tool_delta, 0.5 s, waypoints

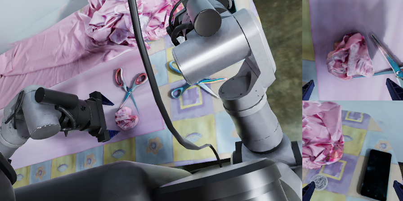R -131 504 337, -31 59 75, 92 -2 40, 103. L -460 623 74, 0 100 1, -28 -1 96, 96. Camera 708, -45 88 17, 89 45 0

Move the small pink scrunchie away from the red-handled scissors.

L501495562500500493499
